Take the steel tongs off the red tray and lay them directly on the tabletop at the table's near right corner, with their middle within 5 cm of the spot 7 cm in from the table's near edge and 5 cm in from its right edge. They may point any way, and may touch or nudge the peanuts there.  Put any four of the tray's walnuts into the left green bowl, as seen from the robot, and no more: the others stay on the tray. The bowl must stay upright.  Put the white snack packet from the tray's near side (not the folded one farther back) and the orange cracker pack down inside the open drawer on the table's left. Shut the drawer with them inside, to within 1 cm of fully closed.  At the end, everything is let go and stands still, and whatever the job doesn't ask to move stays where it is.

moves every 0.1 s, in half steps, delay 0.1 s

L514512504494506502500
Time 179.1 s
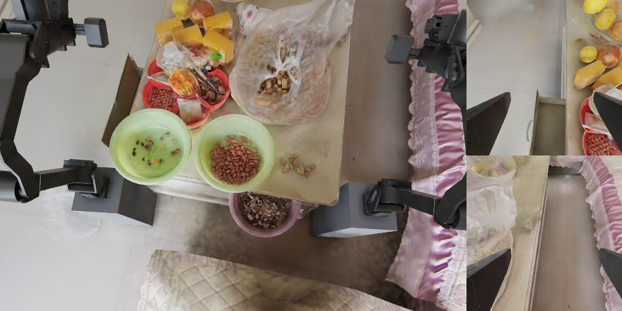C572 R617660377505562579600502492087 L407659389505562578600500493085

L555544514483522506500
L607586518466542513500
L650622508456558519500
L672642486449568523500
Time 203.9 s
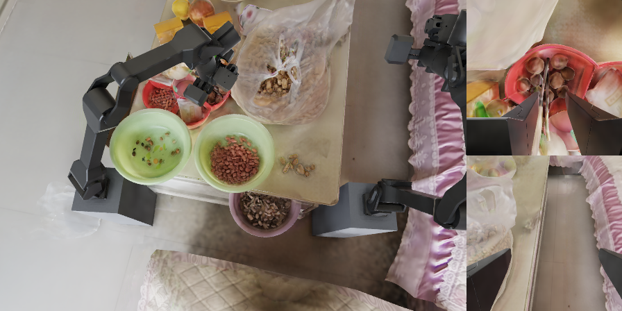C572 R617660377505562578600502492087 L487711377507599516449517416027

L487524523498502507500
L499504504
hold
hold
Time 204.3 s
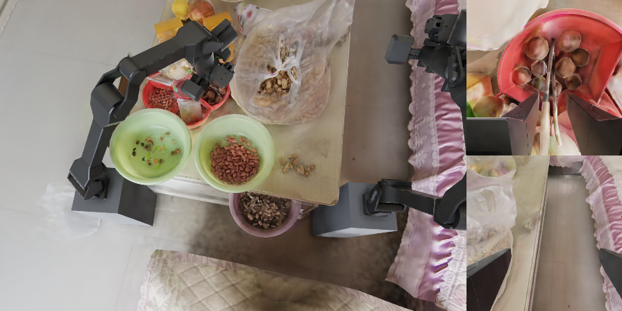C572 R617660377505562578600502492087 L484716382502599514447513416027

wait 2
L498504501500498500500
L497508503501496502500
L497508505501494502500
L496506506501494502500
L497508505501494502500
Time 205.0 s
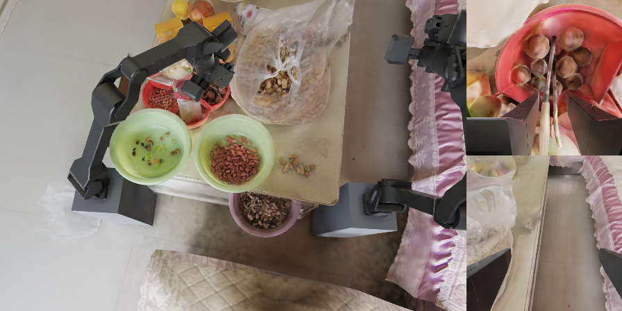C572 R617660377505562578600502492087 L483718382501599515449513415027

L495508504501494502500
L495508504501494502500
L495508504499496503500
L499508504
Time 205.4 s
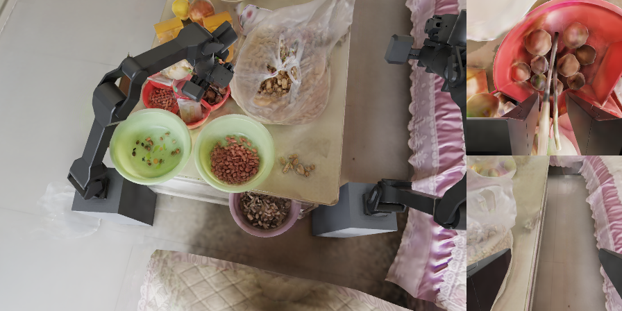C572 R617660377505562578600502492087 L483719383499599515452513413027

L501508502
L501508502
L500508500
L499510503
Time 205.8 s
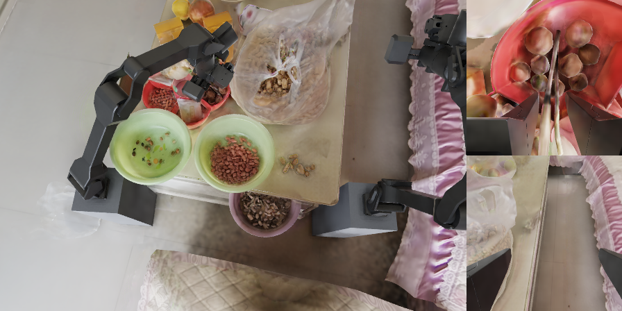C572 R617660377505562578600502492087 L483721384498599515452512413027

L499510503
L500510500
L500510500
L500510500
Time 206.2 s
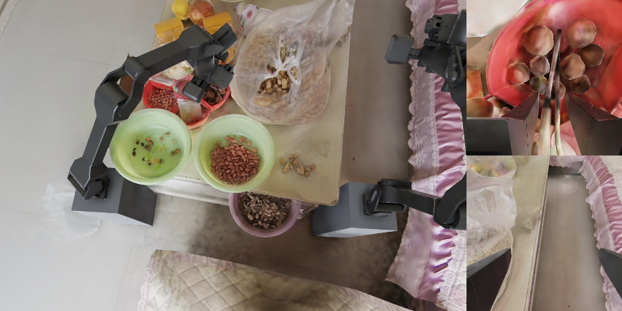C572 R617660377505562578600502492087 L482722384498599515452512413027

L499510503
L499510503
L500506500
hold
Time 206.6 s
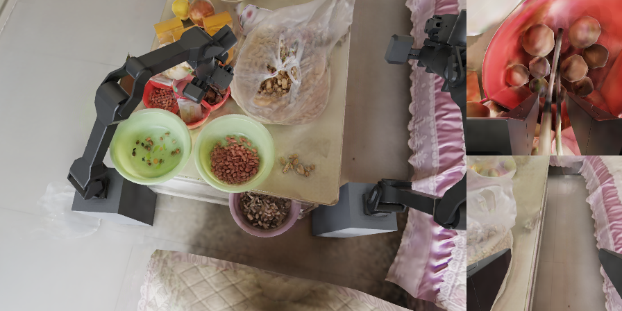C572 R617660377505562578600502492087 L482724384498599515452512413027

hold
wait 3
L500502500500500500495
L500500500500500500495
L500500500500500500492
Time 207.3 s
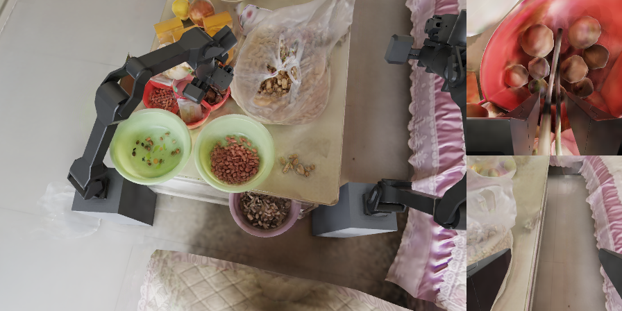C572 R617660377505562578600502492087 L482725384498599515452512413022

L501500502502500499492
L501500502502500499492
L500500500500500500493
L500500500500500500495
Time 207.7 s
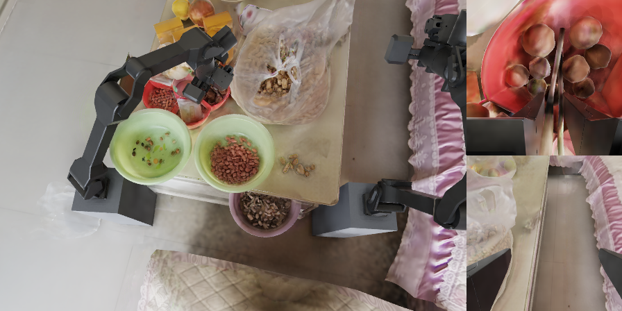C572 R617660377505562578600502492087 L482725384498599515452513413016

L500498500500500500495
L499500498500500500506
hold
hold
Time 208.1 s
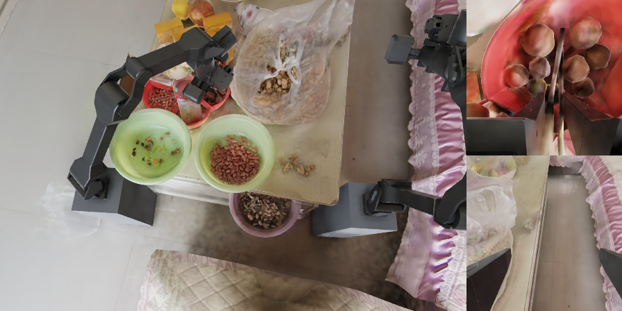C572 R617660377505562578600502492087 L482724384498599515452513413016

hold
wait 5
L500476500
L500448500
L503414489501498497500
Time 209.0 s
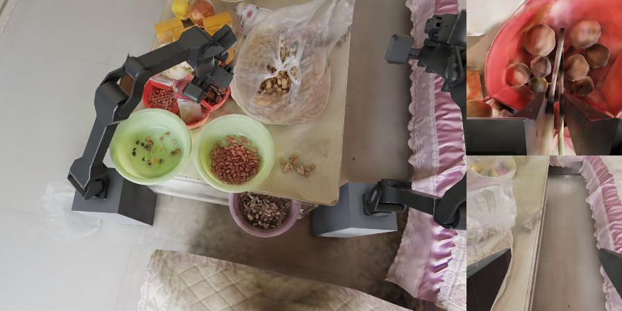C572 R617660377505562578600502492087 L482722384498599515452512413016

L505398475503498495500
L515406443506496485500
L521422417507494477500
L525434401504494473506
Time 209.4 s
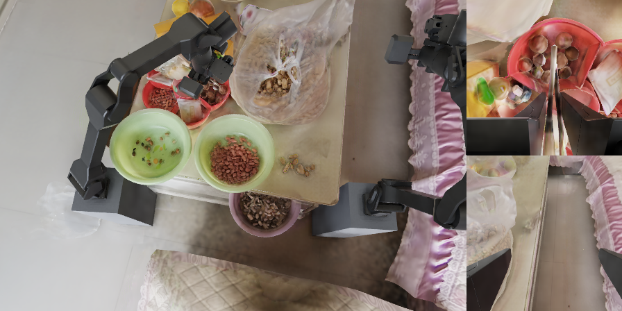C572 R617660377505562578600502492087 L484704377504598518455518412010

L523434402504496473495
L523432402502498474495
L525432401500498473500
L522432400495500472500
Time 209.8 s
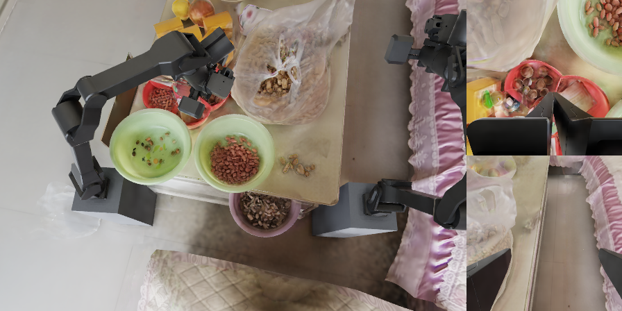C572 R617660377505562578600502492087 L489690357521596521461527412000

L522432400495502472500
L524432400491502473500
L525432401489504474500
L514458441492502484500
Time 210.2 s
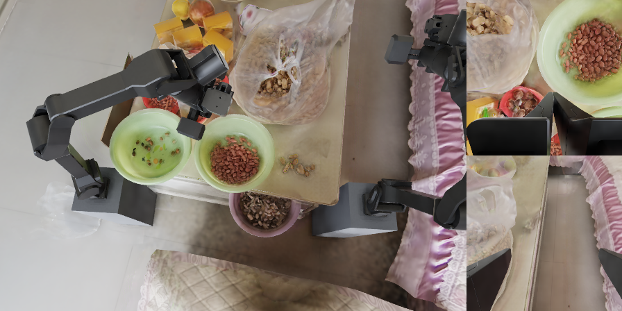C572 R617660377505562578600502492087 L493676337539591516466530411000

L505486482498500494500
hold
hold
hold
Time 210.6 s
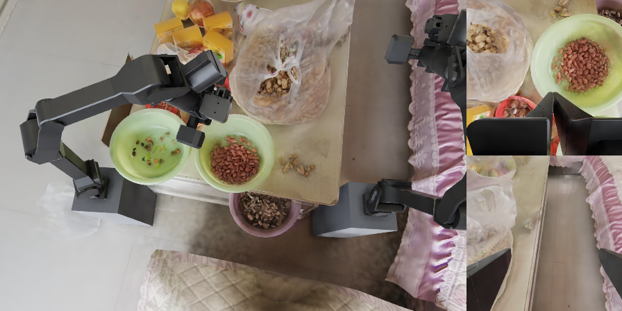C572 R617660377505562578600502492087 L494673332543589514468530410000

hold
L500498500500500500540
L500498500500500500540
L500500500500500500540
L500500500500500500523
L500500500500500500508
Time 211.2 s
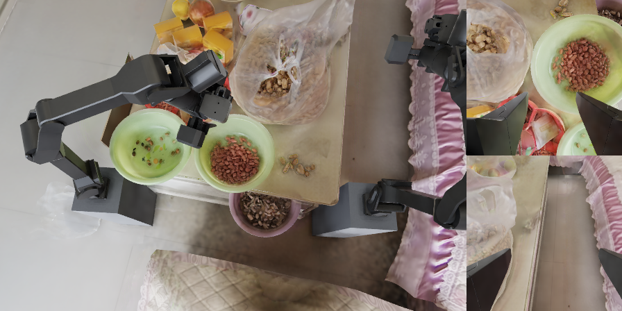C572 R617660377505562578600502492087 L494673332543589514467530410051

hold
hold
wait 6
L497510516501500504500
L489534556501496510500
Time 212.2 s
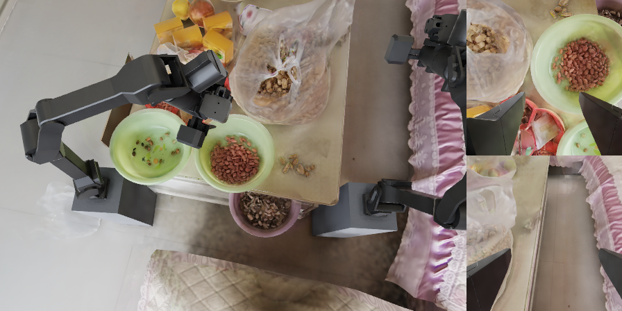C572 R617660377505562578600502492087 L494673332543589514467530410055

L472566608500492519500
L449592645498488526500
L422608660493486530500
L402610656488488529500
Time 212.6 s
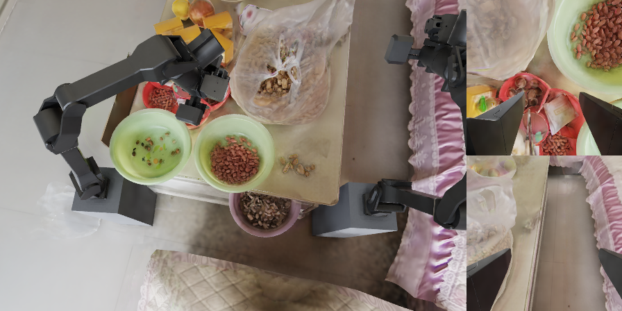C572 R617660377505562578600502492087 L487687355529594516470525408055

L392602634487490523500
L402584599487490517500
L436554557490494509500
L473522521
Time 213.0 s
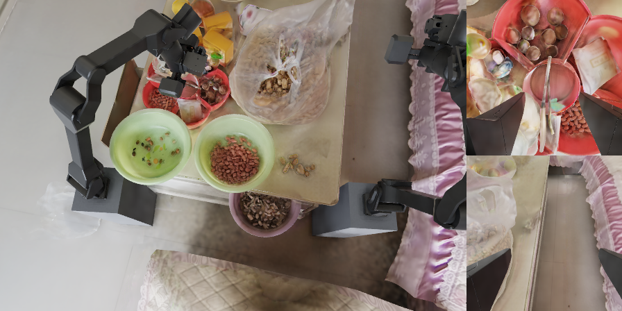C572 R617660377505562578600502492087 L467706379513599509474512404055

L497502503
hold
hold
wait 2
L500500500500500500464
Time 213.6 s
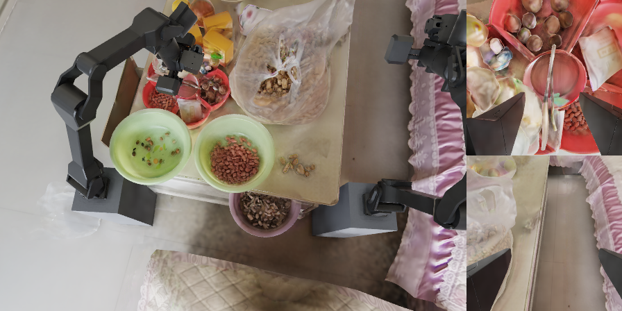C572 R617660377505562578600502492087 L465707381512599508475511404055

L500500500500500500464
L500500500500500500477
hold
L500500500500500500509
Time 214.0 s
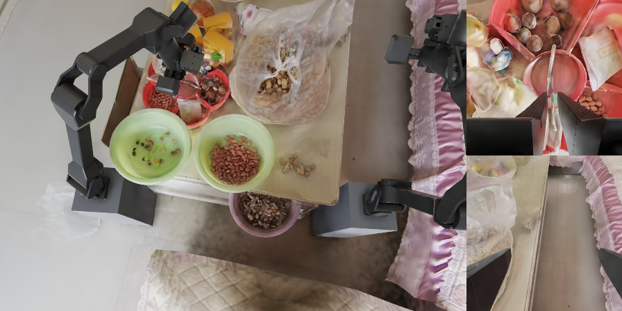C572 R617660377505562578600502492087 L465707381512599508475511404016

hold
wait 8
L500500500500498500500
L500500500500492500500
L500502500498488501500
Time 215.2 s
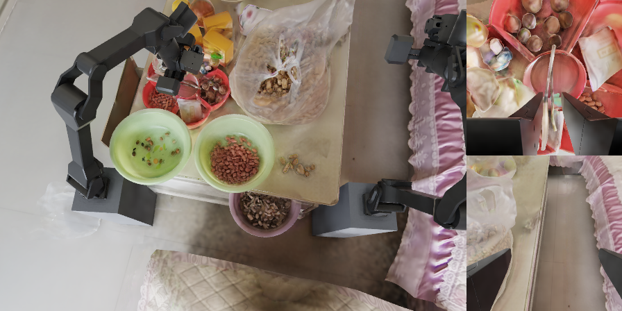C572 R617660377505562578600502492087 L465707381512599508475510404019

L500502500498484501500
L500502500498482501500
L502502499498478501500
L502504499499474503500
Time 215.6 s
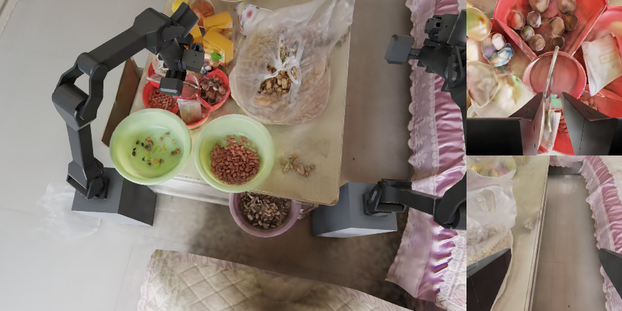C572 R617660377505562578600502492087 L466708380512599508486509401019

L502504499497472503500
L502504499497470503500
L502504499499466503500
L501504497499464503500
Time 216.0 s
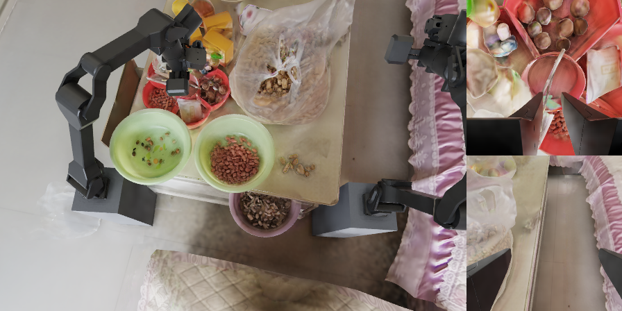C572 R617660377505562578600502492087 L466708380508599508505508400019

L501504497499462503500
L504504499498460501500
L502504499499456503500
L504504499499454503500
